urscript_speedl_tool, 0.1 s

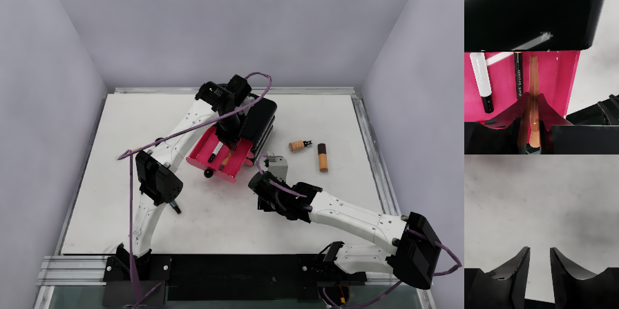R 101 847 340, -15 79 59, 99 14 6, 20. L 2 772 496, 24 96 17, 90 -15 -40, 11. Camera 965, 0 86 51, 100 0 0

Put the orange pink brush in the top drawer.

speedl(in_tool([-0.001, -0.003, 0.000, 0.00, 0.00, 0.00]), a=5) # right
rq_move(199) # right
speedl(in_tool([0.003, -0.003, 0.002, 0.02, 0.01, 0.03]), a=5) # left
rq_move(255) # left
